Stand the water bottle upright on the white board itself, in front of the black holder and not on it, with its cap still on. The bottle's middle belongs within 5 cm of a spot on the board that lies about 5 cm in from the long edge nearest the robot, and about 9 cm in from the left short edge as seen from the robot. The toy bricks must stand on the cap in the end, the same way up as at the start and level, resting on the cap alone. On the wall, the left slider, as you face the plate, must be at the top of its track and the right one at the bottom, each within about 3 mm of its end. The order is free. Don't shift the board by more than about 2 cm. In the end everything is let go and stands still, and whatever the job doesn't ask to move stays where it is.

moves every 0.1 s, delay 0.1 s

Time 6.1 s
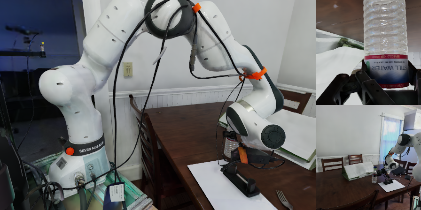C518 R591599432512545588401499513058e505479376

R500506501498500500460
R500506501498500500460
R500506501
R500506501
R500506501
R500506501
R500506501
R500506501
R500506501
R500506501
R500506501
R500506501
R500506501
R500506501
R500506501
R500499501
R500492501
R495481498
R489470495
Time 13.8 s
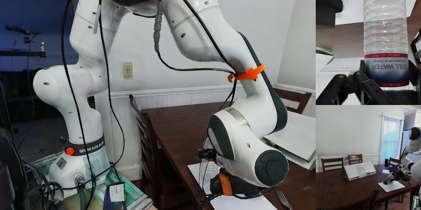C518 R551596393498547588400499498072e490466359

R502505498501499500516e501505489
R502507498500500500506
R501509498
R501510499
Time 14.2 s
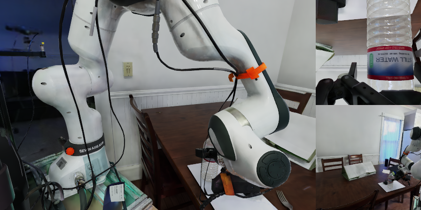C518 R552595392498546589400500498088e489466357

R500509500
R501506500
R501503500
hold
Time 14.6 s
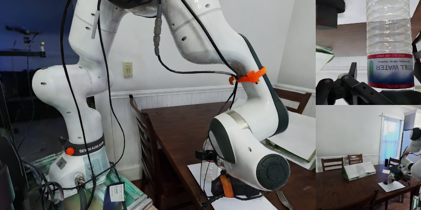C518 R552598393498546588400500497088e490467357

hold
hold
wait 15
R497494491
R495489482
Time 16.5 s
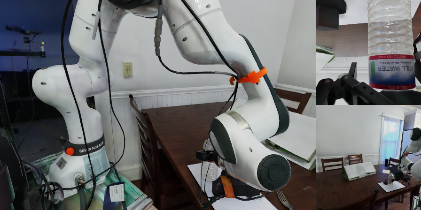C518 R552597392497547588400500497088e489467357

R496475465
R497461453
R498437458
R498420468
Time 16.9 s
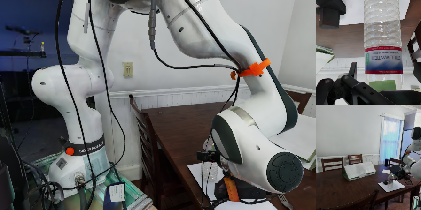C518 R551590381497548588400500497088e485463357

R495410491
R492408510
R484418536500499501500
R476430554500500503500
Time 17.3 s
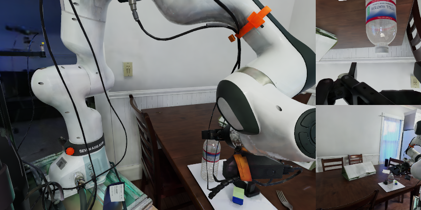C518 R551563380498547588400500498088e472454362

R469448571501502507500
R468460582502505510500
R467471586503507512500
R467479586503509513500
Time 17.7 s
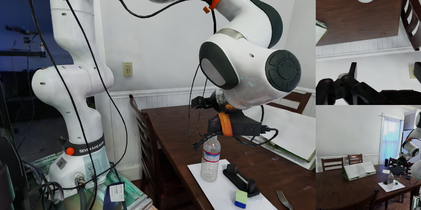C518 R541548405492546588401488498088e456445375

R467486584503510514500
R466489583503510514500
R465491582503510515500
R465492581503510516500
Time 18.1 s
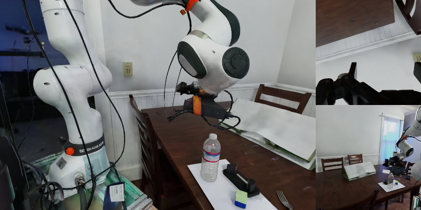C518 R530546431490543590404471503088e444443384

R464493580503510516500
R463493580503510516500
R462493579504509517500
R462492579504508517500
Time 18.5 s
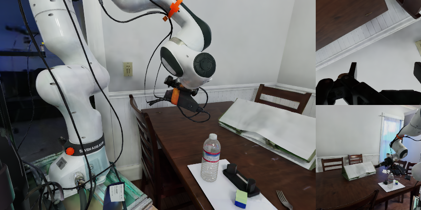C518 R519545453489539592410456508088e434443390

R462492578504508518500
R461491578505508519500
R460490578505507519500e485501498
R459490578505506520500e493500497
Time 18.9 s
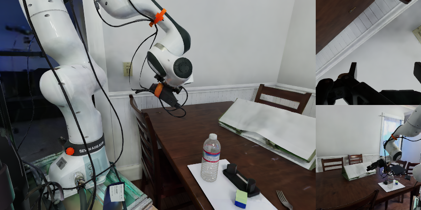C518 R504544480487533594423437511088e426444392

R458488578506505521500
R458488579506505522500
R458488580506504522500
R459488583507503523500
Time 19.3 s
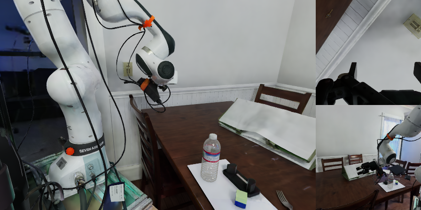C518 R490543499484527595435425511088e425444392

R459487585507503524500
R459486586507502526500
R458486586507502527500
R457485587507502527500
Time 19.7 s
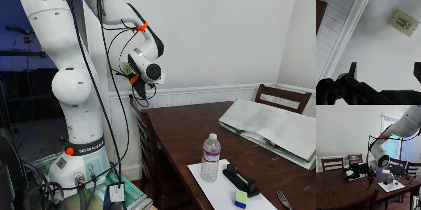C518 R474539520480519596453412508088e430444395

R457485588507501528500
R457484588507501528500
R459484589506501529500
R461485589505501529500
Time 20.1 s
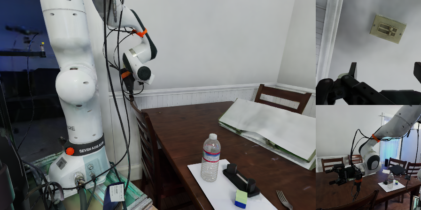C518 R454534544474508596477403502088e445447403

R469488584503501526500
R477491579502501523500e558534550
R489495566502502517500e545532544
R498499554501503512500
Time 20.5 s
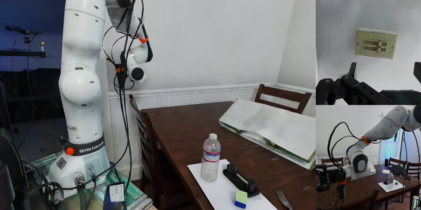C518 R443531562470502595494400500088e457452412

R506502538501504508500
R511502527501505506500
R512501519501505504500
R512500515501505503500
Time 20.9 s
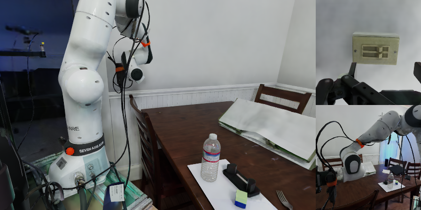C518 R443532567470501595499400501088e461455417

R511499513501504502500
R510499512501504502500
R508500510501503501500
R506501507
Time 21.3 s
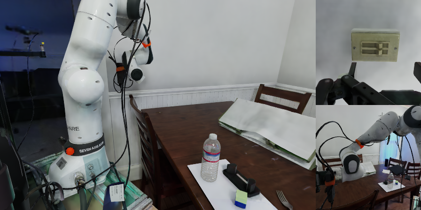C518 R445531569472500596500400500088e462456418

R503501504
R501501502
hold
hold
